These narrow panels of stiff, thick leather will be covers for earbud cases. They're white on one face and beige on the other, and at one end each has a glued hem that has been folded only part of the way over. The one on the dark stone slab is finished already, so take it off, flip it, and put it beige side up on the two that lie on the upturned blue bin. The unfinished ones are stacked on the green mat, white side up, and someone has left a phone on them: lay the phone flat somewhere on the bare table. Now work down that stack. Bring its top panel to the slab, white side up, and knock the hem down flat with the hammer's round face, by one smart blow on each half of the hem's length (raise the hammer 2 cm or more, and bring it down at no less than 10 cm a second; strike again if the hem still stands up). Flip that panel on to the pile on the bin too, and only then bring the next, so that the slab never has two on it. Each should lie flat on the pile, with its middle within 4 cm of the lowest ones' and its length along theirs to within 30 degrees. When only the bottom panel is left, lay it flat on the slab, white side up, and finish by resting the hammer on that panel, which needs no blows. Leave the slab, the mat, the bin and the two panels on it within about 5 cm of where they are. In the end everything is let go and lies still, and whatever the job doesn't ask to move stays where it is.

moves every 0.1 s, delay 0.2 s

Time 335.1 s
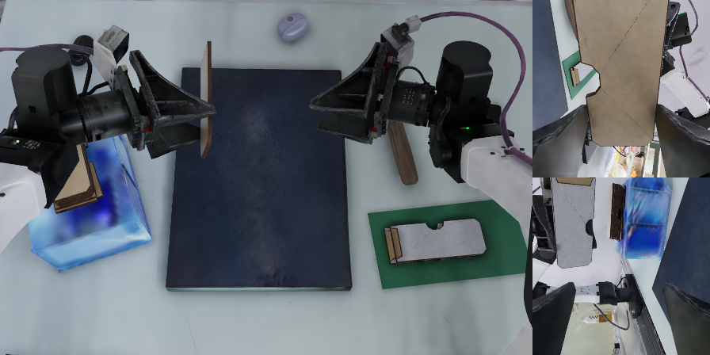C567 R513670351405516527521596518083 L473660341586530541531405503062

R524512470520485479500 L457514479488496529490
R524512469519485479500 L457513480489496529490
R524513470519485478500 L456514480489495529490
R525514469518485478500 L456516481489495529490
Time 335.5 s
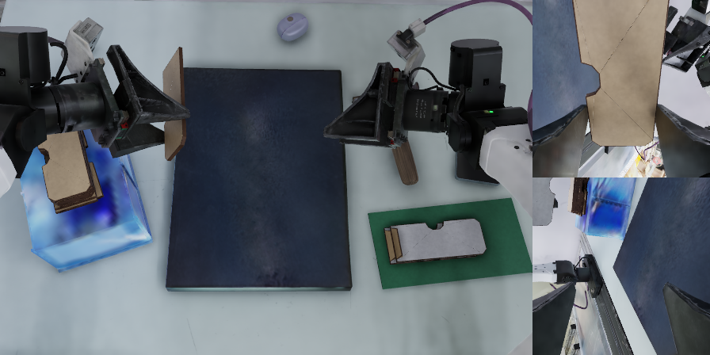C567 R519675346407531522537586536083 L462661340573554543555417511062

R525513470518484478500 L455519483488494529490
R525511471518483478500 L455520484488494528490
R525510473517482479500 L454521485488494528490
R525510473516481479500 L454521485488493528490
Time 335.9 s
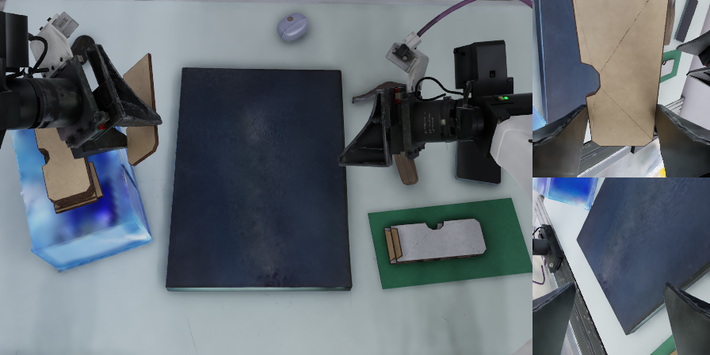C567 R525681340413547516548570553083 L451662338553573543575436516062

R525510473516480480500 L454520486489493528490
R525510474515480480500 L453519487490493529490
R524510474515479480500 L453519487490493529490
R524510474514479481500 L453519487491493529490
